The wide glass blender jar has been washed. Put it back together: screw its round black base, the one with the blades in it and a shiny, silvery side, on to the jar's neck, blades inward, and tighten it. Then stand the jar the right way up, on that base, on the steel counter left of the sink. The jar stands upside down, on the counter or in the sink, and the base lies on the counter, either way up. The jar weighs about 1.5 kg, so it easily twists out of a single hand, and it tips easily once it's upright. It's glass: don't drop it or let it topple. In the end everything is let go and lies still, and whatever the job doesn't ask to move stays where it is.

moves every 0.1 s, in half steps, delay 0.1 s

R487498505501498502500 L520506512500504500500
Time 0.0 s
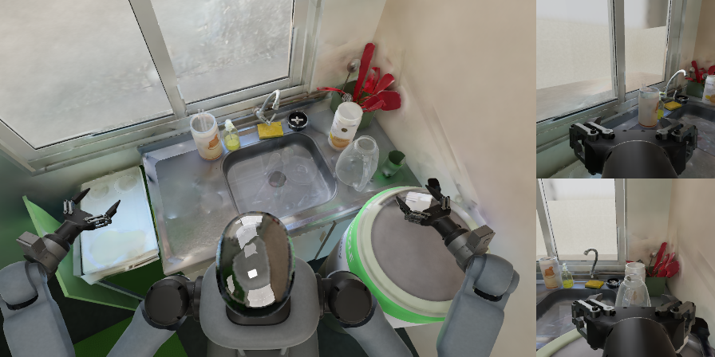C562 R607712353463526589592502538103e600729211 L381711349536526590593501462104e392721204

R475496512502496503500 L540512523498508501500
R461494517502494503500e510464492 L560516533498512501500e475464509
R457492517502492503500e514448488 L565518535498514501500e474456510
R459500516497492504500 L567526534496514500500
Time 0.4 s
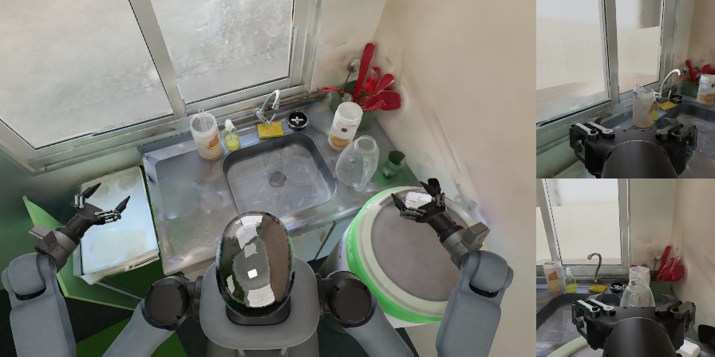C562 R602711356460523589591504541103e601727210 L389713354541526587590502457104e389718206

R472498511 L545516523497508499500
R470498512501494502500e510458494 L545514523498508501500
R463494516502492503500e513448495 L554516532498508501500e472474520
R459500516498492505500 L570518535498512501500e464468527
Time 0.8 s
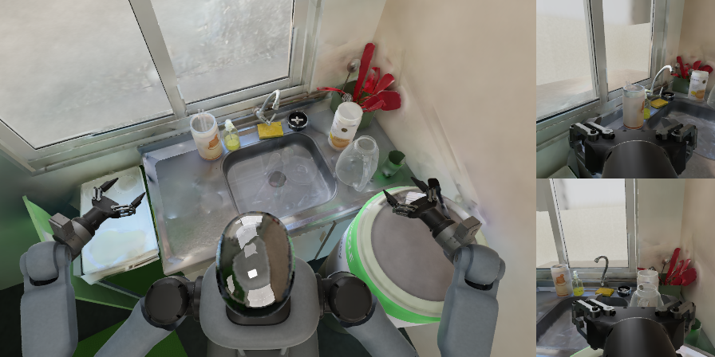C562 R595709359455521587589505545103e603720210 L399717360546528584588501452104e384715209

R470498512 L548516521498508501500
R470498512501494502500e511470503 L547514522498506501500
R463494516502492503500e517464506 L553518530497508499500
R459498516500492504500 L569520533497510499500
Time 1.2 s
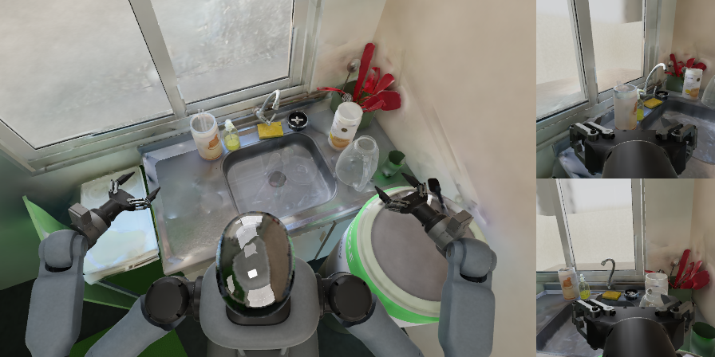C562 R589708361451520585587507549103e606715211 L409720366550529581585501447104e378711214

R470498512499494503500 L545512523498506501500
R470498512499494503500 L548512521498506501500e473482533
R465494515500492504500e520480516 L553516530498506501500e467480544
R457494517501490506500e522476520 L569522533498508501500
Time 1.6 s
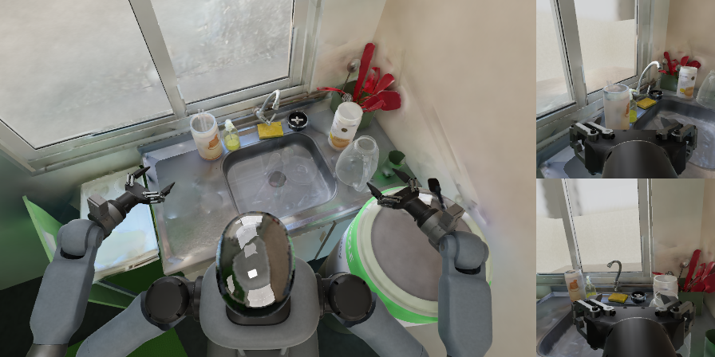C562 R582708364447518583585510552103e609712214 L419723372553531579583501444104e372709222

R473500513499494503500 L545514523
R470498512499494503500 L546514520497506499500
R463496516500492504500 L553516530498506501500
R457496517500490504500 L564518533497506502500
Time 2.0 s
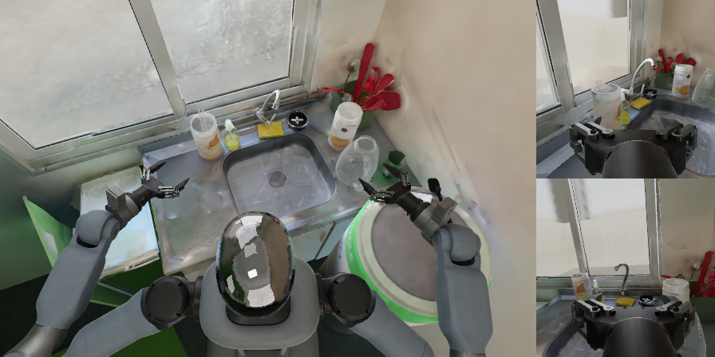C562 R576707367442516580582512557103e613710217 L429726378556532576581501441104e366706232

R472496511502494503500 L546514520
R472494511502494503500 L546514520
R466494517500492504500e524488530 L553516530498502501500
R458492519500488504500e528486537 L568520531498506501500
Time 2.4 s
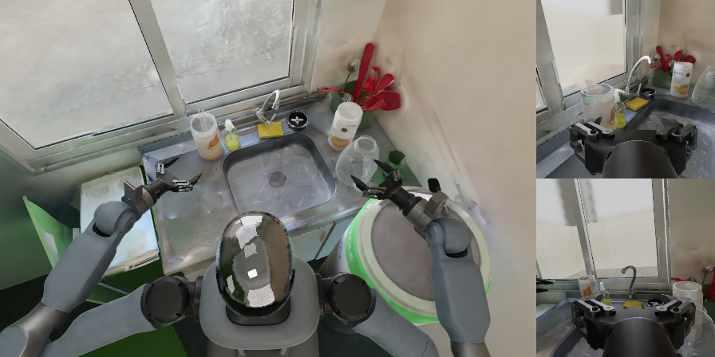C562 R569706370438514577578514561103e617709222 L439729385557533575580501440104e360704244

R473498513499492503500 L544514521
R476498514499494503500 L542516522
R469496517500492504500 L550518532498500501500
R460494518501490506500 L561522532497502502500
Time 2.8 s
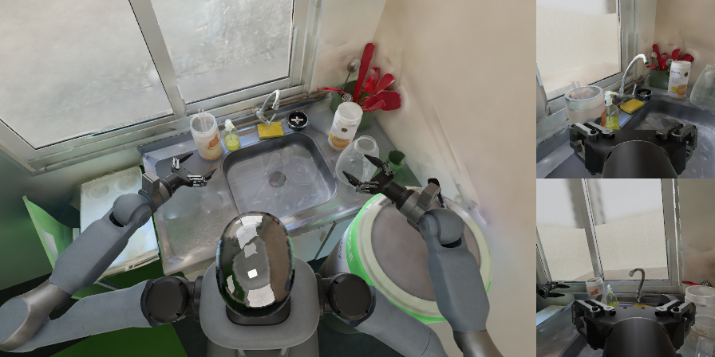C562 R562705373433513573574515566103e621707228 L450732390558534574579501438104e357702258

R476496514500494504500 L539516524
R474496515499492503500 L539516524497500499500
R469494517500490504500 L548520533496500500500
R462492519500490504500 L561522535
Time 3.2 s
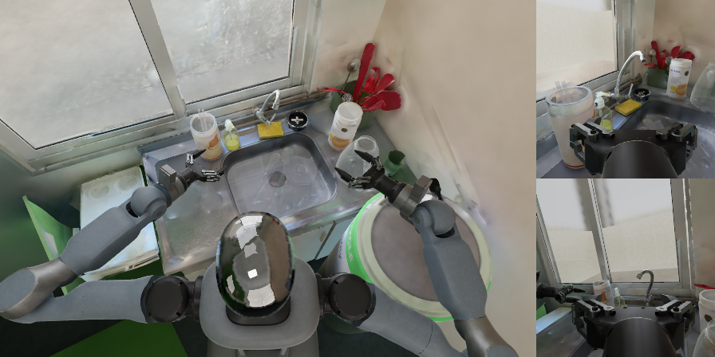C562 R556704376428510568569518570103e625706235 L460735396558535573578500438104e355700273

R476496514499494503500 L537514525
R474494515500492504500 L537516525498498501500
R470494519500490504500 L549520535498496501500
R462494519498488505500 L562522534497498502500
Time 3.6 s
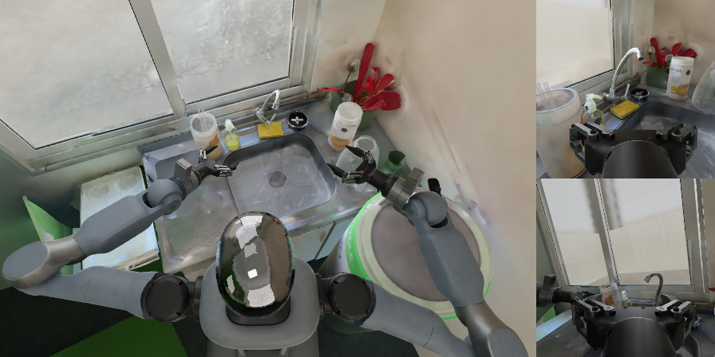C562 R549703379423508564564520574103e629705243 L470738402558537573579500438104e357698289

R476494514500492504500 L537516525
R476496514499492503500 L538514527498496501500
R469494517500490504500 L547518536
R461494520500488504500 L562520534498498501500
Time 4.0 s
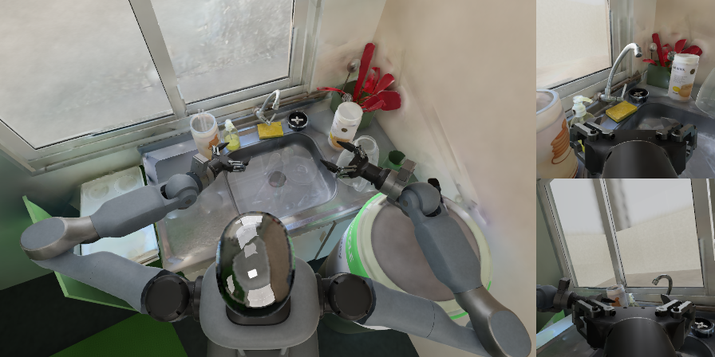C562 R543702383419506558558522578103e632703252 L480742408556538574580500440104e362697305

R476498514499492503500 L534514529
R476496514497492504500 L538514527498496501500
R469494517498490505500 L545518537498492501500
R461494520498486505500 L562518537498494501500
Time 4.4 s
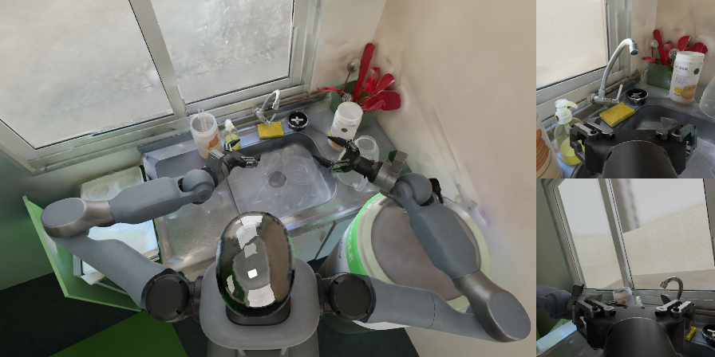C562 R536701386415504553552524582103e634701261 L489745415553540575582500442104e369697319

R476498514499490503500 L536514528
R476500515499492503500 L536514528498494501500
R469498517497490504500 L545518537498490501500
R461498520497486504500 L563518538498492501500
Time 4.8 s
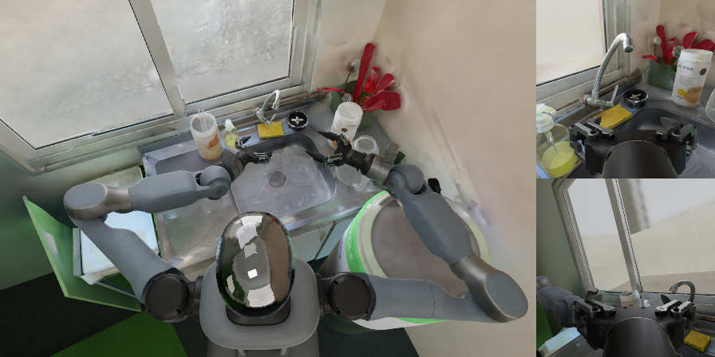C562 R530699389411502546545525586103e635699271 L499748421550541577584500446104e378699331

R476498515497492504500 L536514528
R477500517497492504500 L535512531498494501500
R470498519498488505500 L545518537498490501500
R463498520498486505500 L561520539498490501500
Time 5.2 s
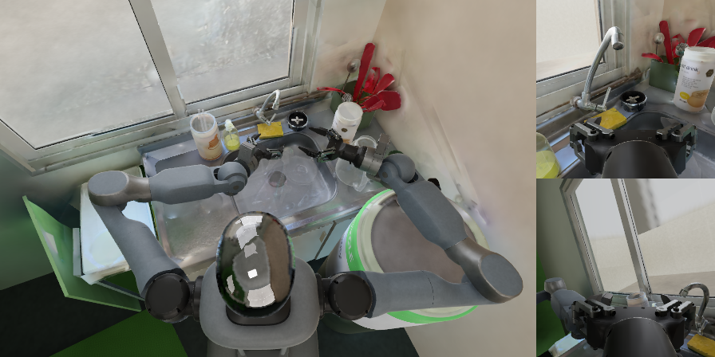C562 R523698392408500539537527589103e634697281 L509751427545542578587500450104e390701341

R477500517497492502500 L534516529497492499500
R477500517497492502500 L534512532497492499500
R470496519497488504500 L545518539498488501500
R463496520498486505500 L557518537498488501500
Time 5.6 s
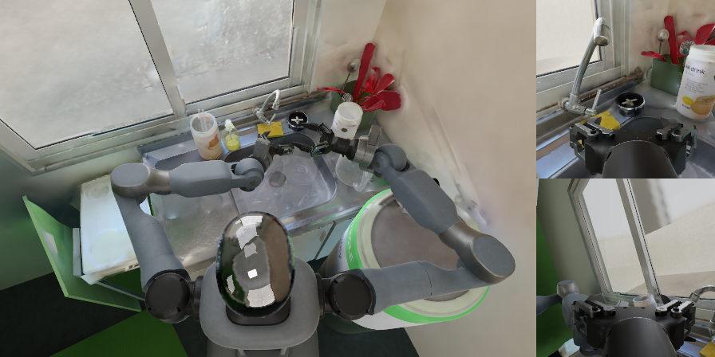C562 R517698395405498531529529591103e633695291 L519755433541544580589499455104e402703349

R477498517499492503500 L534516529498490501500e558496525
R483500514498492501500 L525510529498492501500e549492518
R482500512497492504500 L524508528498492501500
R482500512497494504500 L526508522500492500500
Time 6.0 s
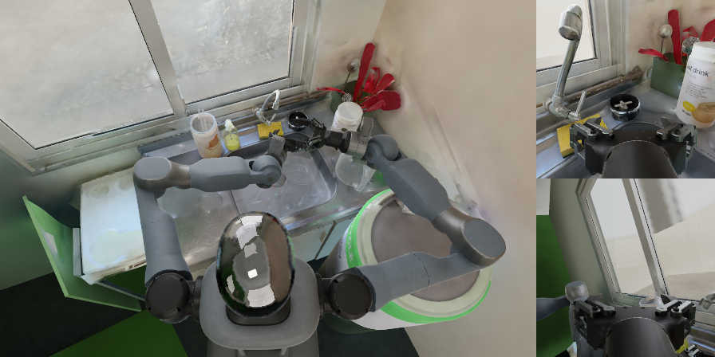C562 R512697398403496524522531593103e630694301 L527758438535545582592499461104e415704355

R487500510498494501500 L520510519500494500500
R489498509 L515508515500496500500
R491498509498496501500 L510506515500496500500
R494498506 L510506510498496501500e524494505
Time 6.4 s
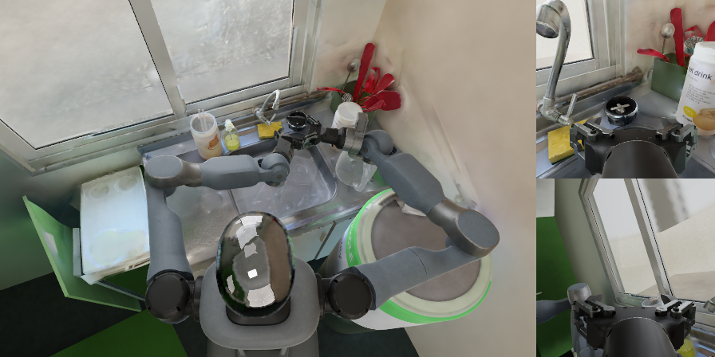C562 R509697400402496520518532593103e628693306 L532759442533545583593499464104e422705357

R494500506 L508504507e521492504
R495500503501498502500 L507500508500496500500
R492498502 L505502509
R495500503498498501500 L508504507
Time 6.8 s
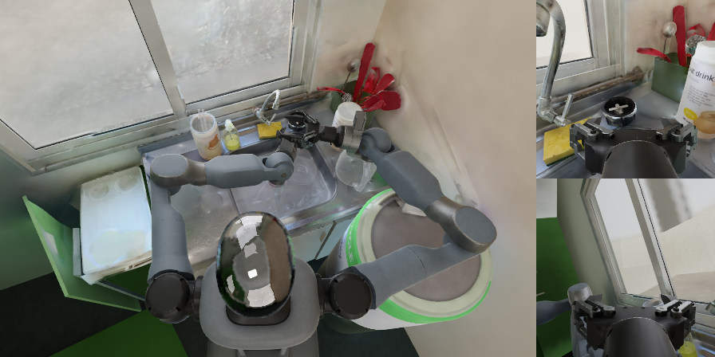C562 R508697400402495519516532593103e627693308 L534759443531546583594499466104e425705358

R495498503 L506504506
R497500504 L504504503
R498500501 L503502501
hold
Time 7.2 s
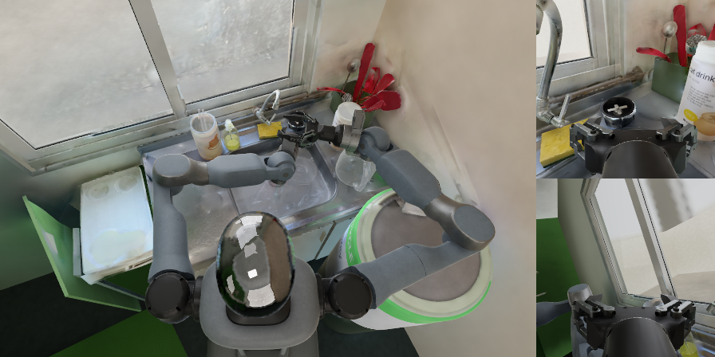C562 R507697401402495518516532593103e627693309 L534760444530546584594499466104e427705358

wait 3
L504514528
L507526553
L497532568
L490536568
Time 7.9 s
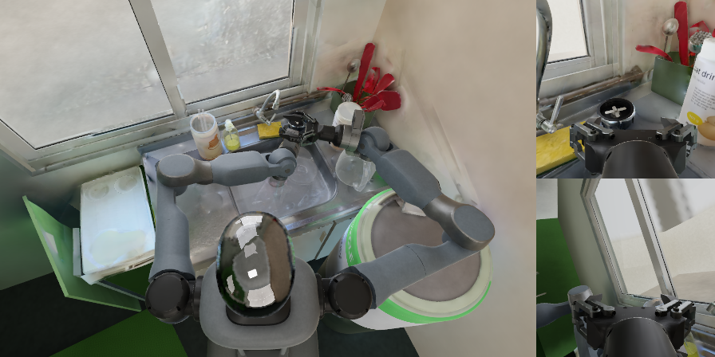C562 R507697401402495518515533593103e627693309 L537763450531546583594498465104e430707358

L487534562
L483532553
L487518535
L493514529
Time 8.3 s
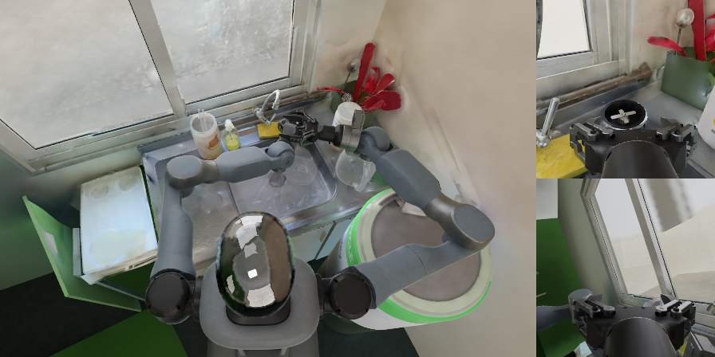C562 R507697401402495518515533593103e627693309 L535769461531546583594499466104e434710359

L499512528
L497512527
L494510522
L496506514e513492502
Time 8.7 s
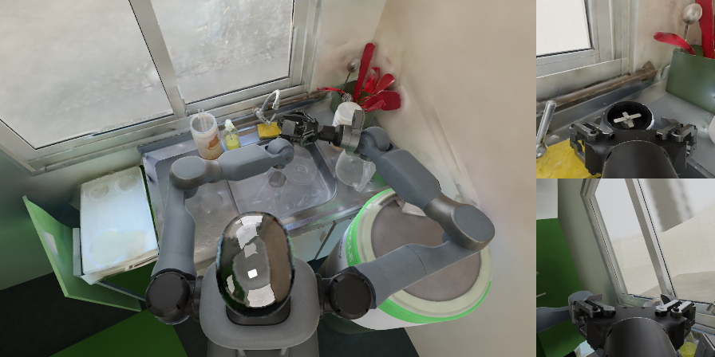C562 R507697401402495518515533593103e627693309 L535771466531546583594499466104e437711359

L499506510e513492502
L501500513
L499500514
L498502513
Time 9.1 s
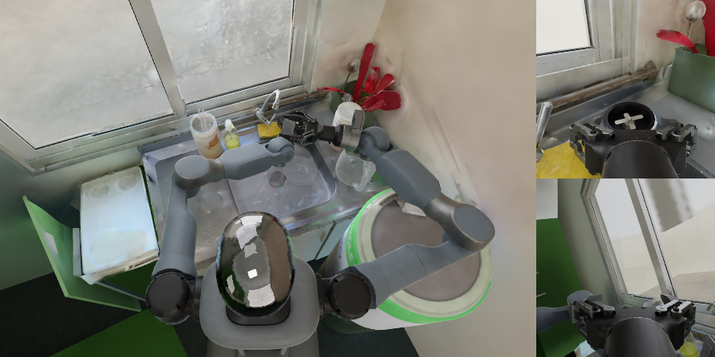C562 R507697401402495518515533593103e627693309 L535772468531546583594499466104e439711359

L499506510
L499506510
L498504508
L497502504501498502460
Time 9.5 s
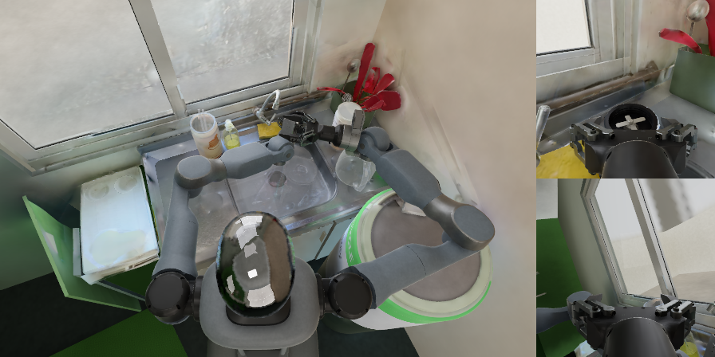C562 R507697401402495518515533593103e627693309 L535773470531546583594499466104e441711359

L498502501501498502460
L502502499500500500465
L498502501500500500471
L498502501500500500471
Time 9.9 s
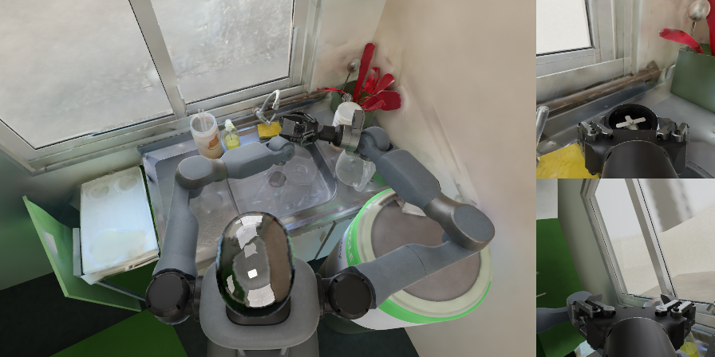C562 R507697401402495518515533593103e627693309 L535773470530546584594499467090e441711359

L498502501500500500471
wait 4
L511484487
L523466476
L534434447501504490490
L536410425505506481490
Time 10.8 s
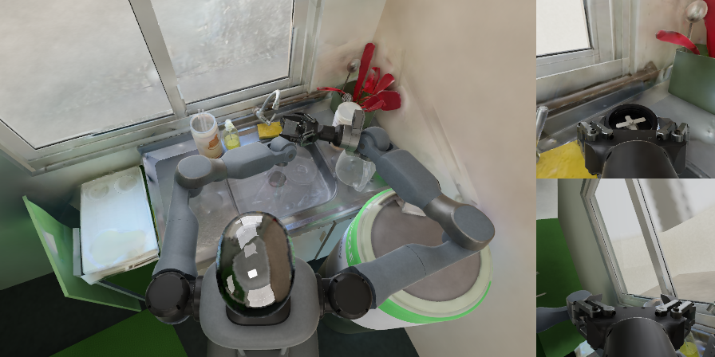C562 R507697401402495518515533593103e627693309 L537770467530546584595498467090e439710359

L516412409505508472490
L504418400506510465490
L488424404505510463490
L486428405504512461490
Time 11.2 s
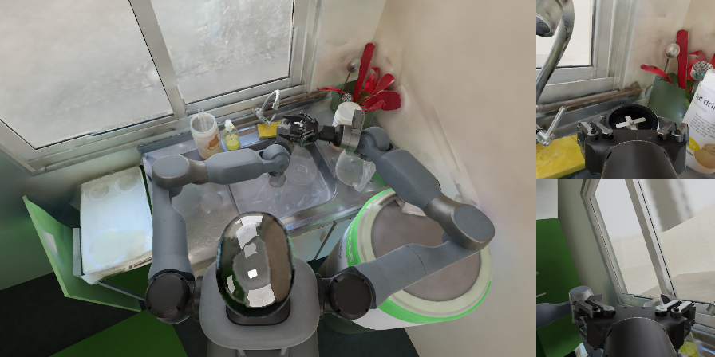C562 R507697401402495518515533593103e627693309 L536754451541535584591480464090e423707357

L480430410503512460490
L475432418500510459490e414496465
L473430423500510459490e420490462
L471428427501510461490
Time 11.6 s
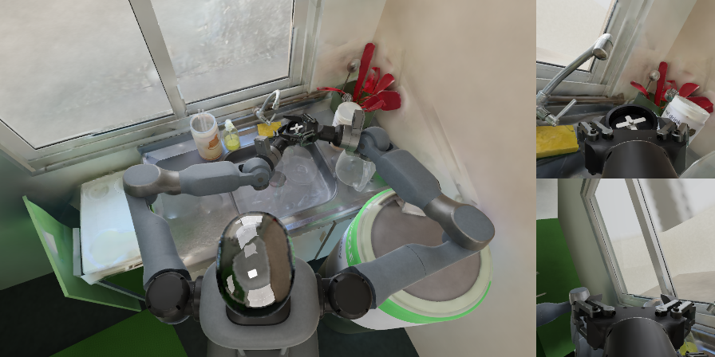C562 R507697401402495518515533593103e627693309 L530741435554520582579455459090e404709350

L465432433498510460490
L464434435497510461490
L457432444497510461490e432498448
L456428446498510460490e436492446
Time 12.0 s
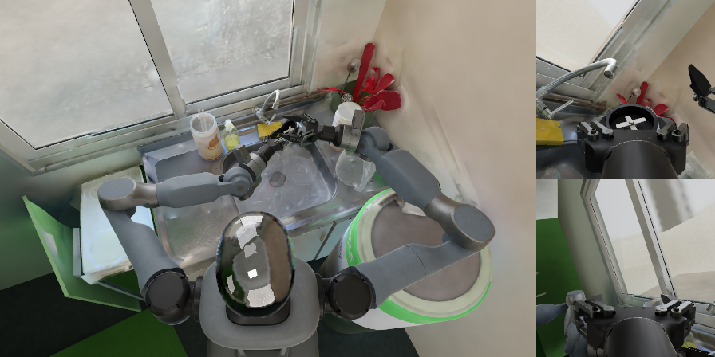C562 R507697401402495518515533593103e627693309 L521728423563505578561434456090e388712339

L450428452499508462490
L451430454497510461490
L445430459496508459490
L442428466497508461490e454484446
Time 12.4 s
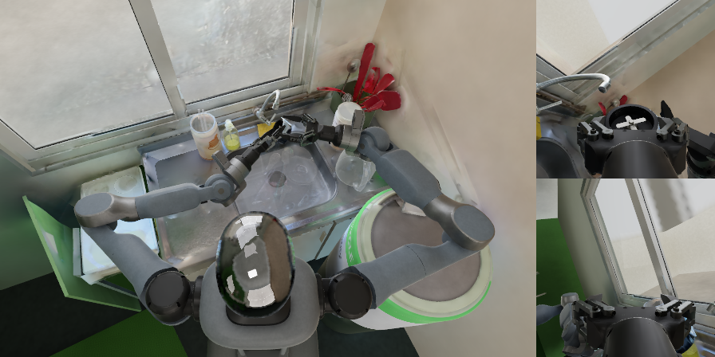C562 R507697401402495518515533593103e627693309 L510715414566489574536418455090e376713327

L438426470497508461490e457474448
L433422478499506462490
L429422484499506462490
L426424491499504462490
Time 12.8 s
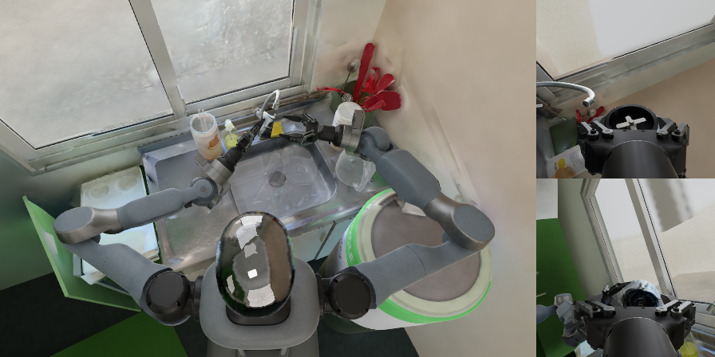C562 R507697401402495518515533593103e627693309 L496701409564472571509410457090e368711316

L454452496501502477490e486480478
L493484495502502495490e497480499
L504492495
L503488496
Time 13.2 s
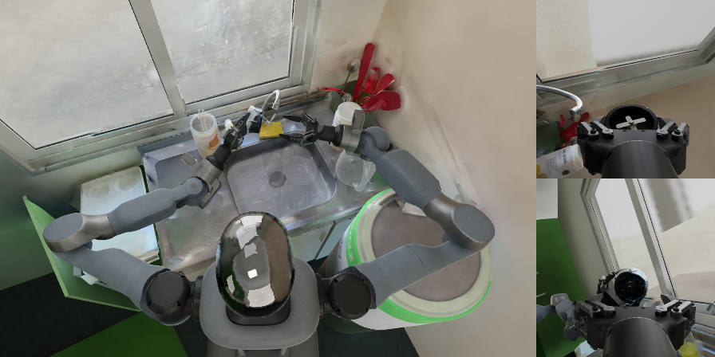C562 R507697401402495518515533593103e627693309 L488695409561464571496410458090e365710310

L503488496
L503488496
L501494497
L502496499
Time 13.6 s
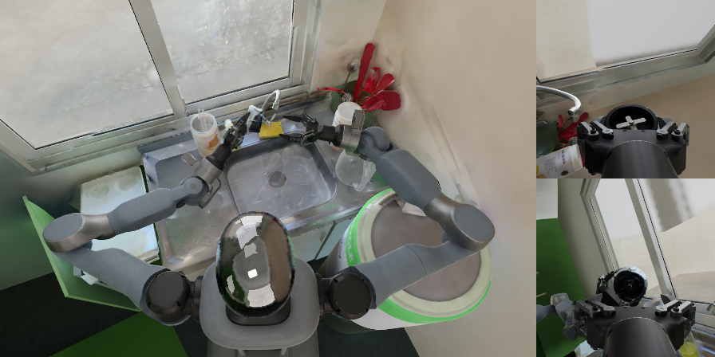C562 R507697401402495518515533593103e627693309 L489694409561464571496410457090e365710310

hold
hold
hold
hold
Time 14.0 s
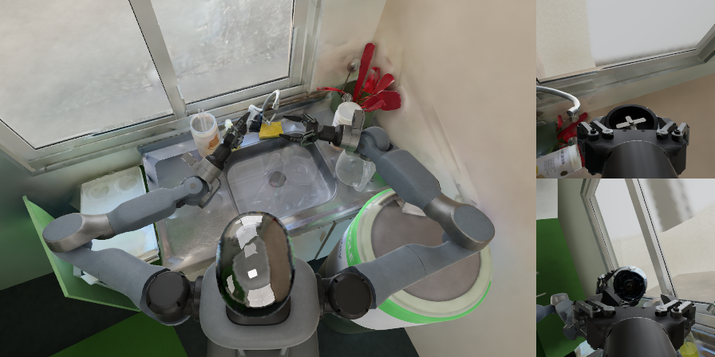C562 R507697401402495518515533593103e627693310 L489693409561464570496410457090e365709310

R480498504
R459496509
R440496511
R438496512
R443498509
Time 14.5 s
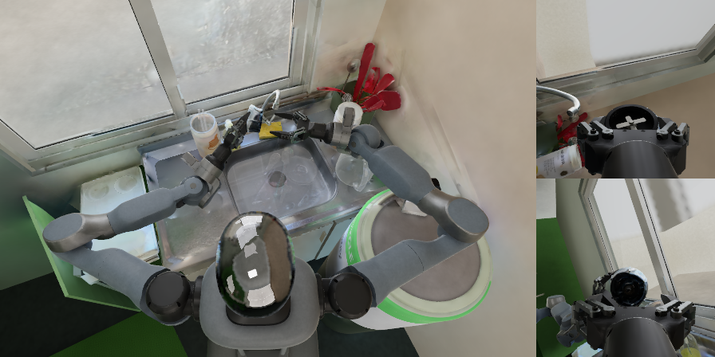C562 R498696403402495518516533593103e624692314 L489693409561464570496410457090e365709310

R454498507
R463498507
R471498505
R478498505
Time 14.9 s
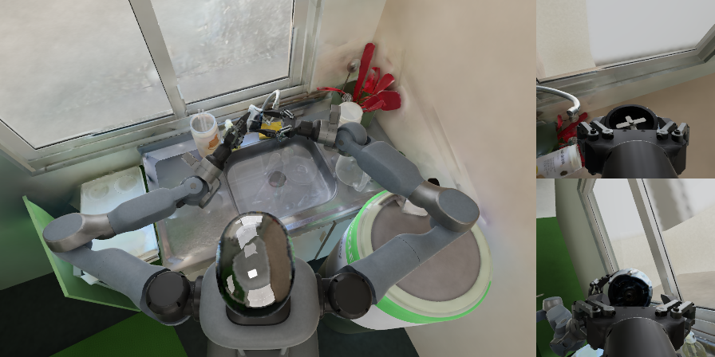C562 R489696404402495518515533593103e621692321 L489693409561464570496410457090e365709311

R482498505
R486498503
R489498504
R489500504
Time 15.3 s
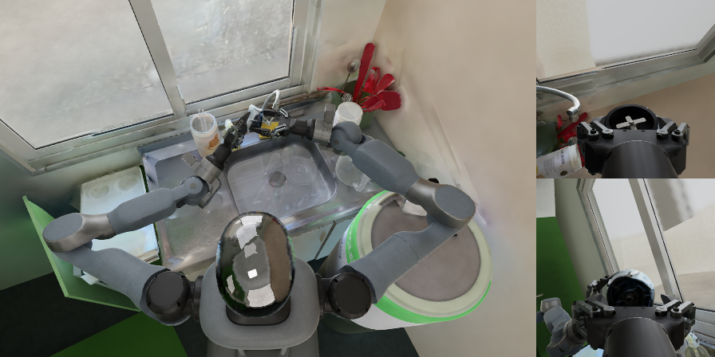C562 R485695405402495518515533593103e619691323 L489693409561464570496410457090e365709311

R490498503
R490498503
R490498503
R494500501
